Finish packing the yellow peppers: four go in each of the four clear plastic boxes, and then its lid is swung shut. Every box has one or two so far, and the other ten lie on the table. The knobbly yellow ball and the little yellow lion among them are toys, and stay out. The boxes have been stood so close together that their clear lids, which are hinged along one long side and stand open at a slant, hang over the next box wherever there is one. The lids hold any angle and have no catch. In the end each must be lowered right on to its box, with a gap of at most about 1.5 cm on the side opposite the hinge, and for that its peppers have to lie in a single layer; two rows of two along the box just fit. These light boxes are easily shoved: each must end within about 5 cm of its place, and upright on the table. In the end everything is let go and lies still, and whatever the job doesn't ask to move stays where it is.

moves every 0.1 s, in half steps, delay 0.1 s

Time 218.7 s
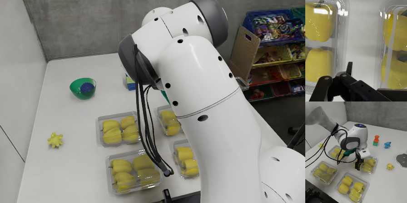C541 R537685432505599491467510594087e509546349

R451358468505504507500
R440366450507504507500
R432360435512504505500
R422362428513504507500
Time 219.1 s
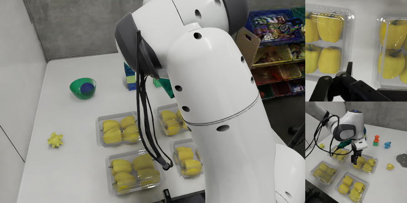C541 R531668427504600494467507594087e512533337

R418370430514504508500
R438406449510504509500
R463440469507506510500
R487464491505506507500
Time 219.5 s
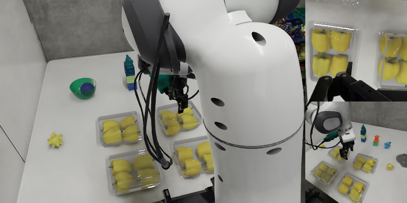C541 R521655418501600498466502594087e518522323

R502474504504506501500
R502478513504506498500
R499478516506504497500
R495480514504504498500
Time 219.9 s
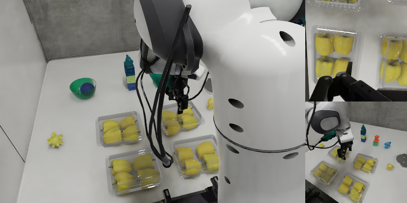C541 R522653417500600499467501594087e521519321

R495484512
R498490509
R500494506
R502498504
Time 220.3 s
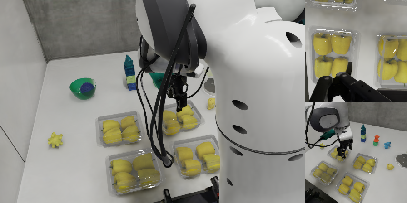C541 R521651418500600501468499595087e522519320

hold
hold
hold
hold
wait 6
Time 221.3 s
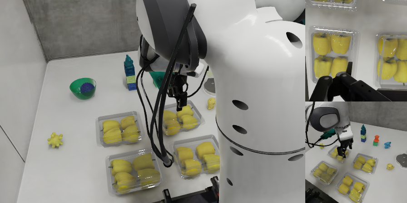C541 R521651418500600500468500595087e522519320

hold
hold
hold
hold
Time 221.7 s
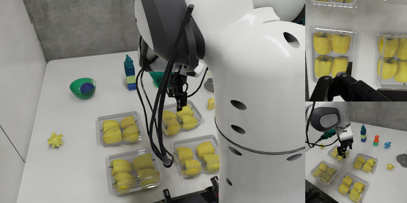C541 R521651418500600500468500595087e521519320

done
